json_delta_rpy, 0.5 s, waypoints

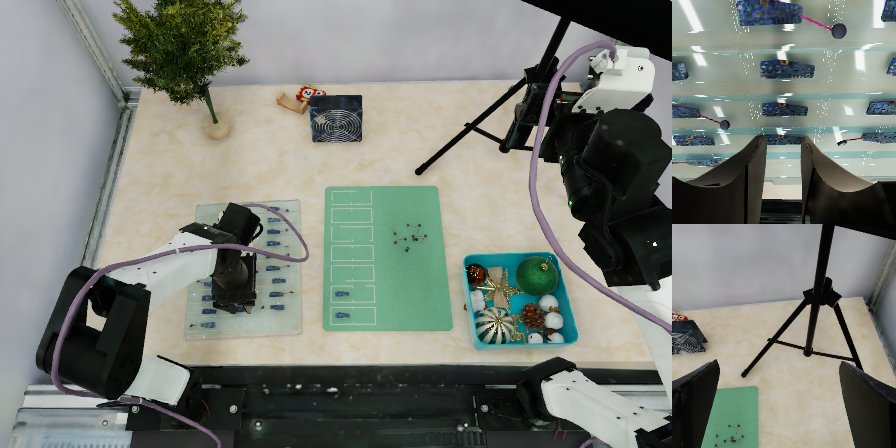R 315 -265 424, 99 -7 -11, -8 -100 -4, 86. L 192 225 16, 13 0 -99, 4 -100 0, 27. Camera -155 16 959, 49 2 -87, 0 -100 -2

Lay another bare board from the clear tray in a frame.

{"right": {"position": {"x": 0.0, "y": -0.1, "z": 0.0}, "rotation": {"roll": 0.1, "pitch": -0.1, "yaw": -0.1}}, "left": {"position": {"x": 1.2, "y": -1.7, "z": 24.2}, "rotation": {"roll": 0.0, "pitch": 0.0, "yaw": -0.1}, "grip": 0.24}}
